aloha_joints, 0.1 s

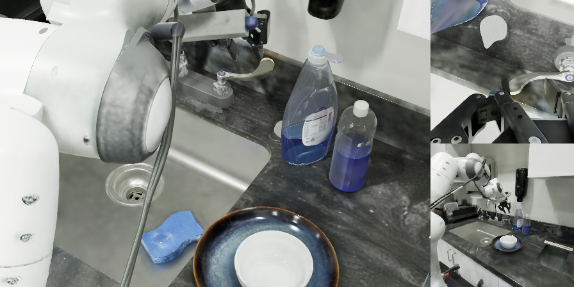R joints 7 37 6 -81 -27 130 15, 784 98 156, 32 -24 -92, -14 95 -29, 45. Camera -74 -303 873, 62 34 -71, 48 -88 0
[0.118, 0.643, 0.102, -1.409, -0.480, 2.269, 0.255, 0.51]

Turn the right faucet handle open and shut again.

done
